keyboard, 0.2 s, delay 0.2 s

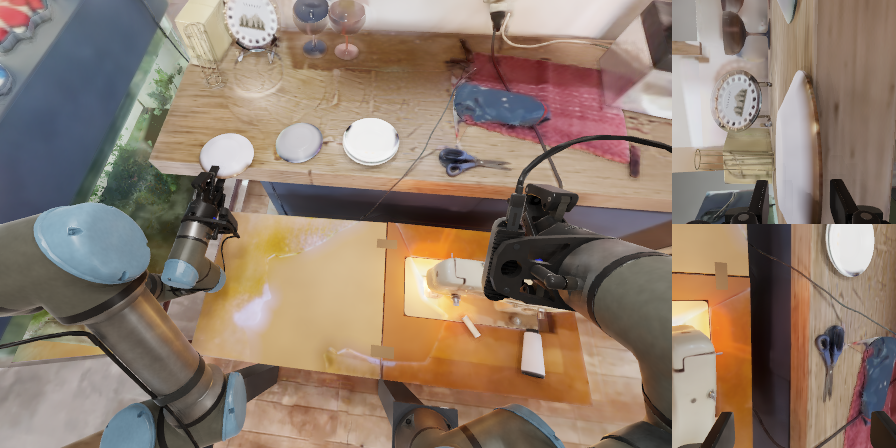R 245 409 147, 7 82 57, 9 -58 81, 87. L -373 660 423, 10 14 99, -1 99 -14, 43. Camera 843, -5 93 37, 100 5 0

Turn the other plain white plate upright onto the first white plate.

L> r2 s1 x43
